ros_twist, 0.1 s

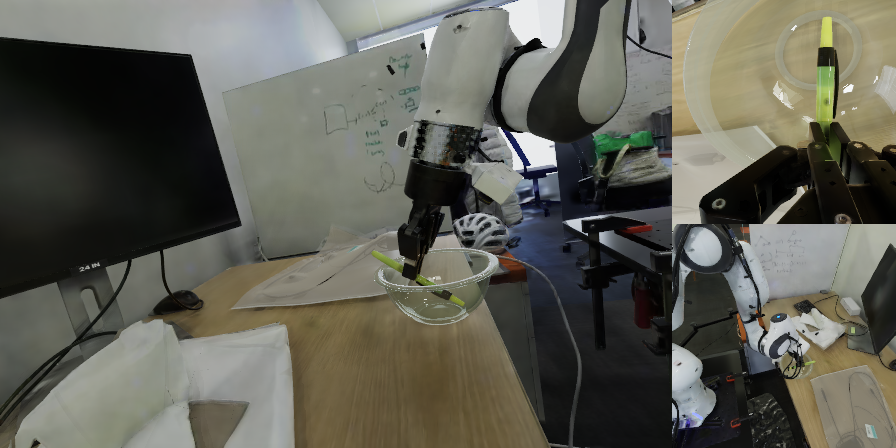R 511 60 71, 37 -13 -92, 33 94 0, 11. Camera 463 565 242, 29 -95 -15, -95 -25 -21

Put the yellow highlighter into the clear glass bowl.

twist: {linear: {x: 0.000, y: 0.000, z: 0.000}, angular: {x: 0.00, y: 0.00, z: 0.00}}
gripper: {position: 0.036}
